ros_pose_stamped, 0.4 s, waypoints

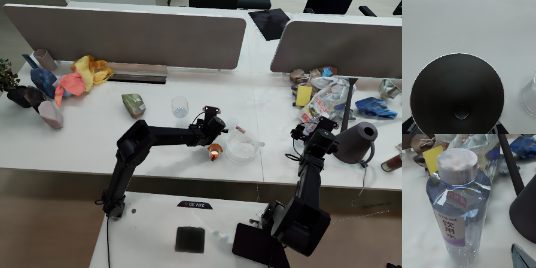R 327 -469 187, 81 -41 -42, -45 -89 0, 87. L 412 -46 78, 82 -7 -57, -10 -99 -2, 47. Camera -161 -26 897, 53 2 -85, 7 -100 2
right_pose: {position: {x: 0.3265, y: -0.4689, z: 0.1872}, orientation: {x: 0.819, y: -0.195, z: 0.525, w: 0.126}}
right_gripper: {position: 0.0867}
left_pose: {position: {x: 0.4116, y: -0.0463, z: 0.0785}, orientation: {x: 0.884, y: -0.049, z: 0.465, w: 0.016}}
left_gripper: {position: 0.0471}

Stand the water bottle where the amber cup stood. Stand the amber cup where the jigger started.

right_pose: {position: {x: 0.3262, y: -0.4690, z: 0.1878}, orientation: {x: 0.819, y: -0.195, z: 0.525, w: 0.126}}
right_gripper: {position: 0.0878}
left_pose: {position: {x: 0.3243, y: -0.0500, z: 0.1056}, orientation: {x: 0.881, y: -0.095, z: 0.462, w: 0.039}}
left_gripper: {position: 0.0873}
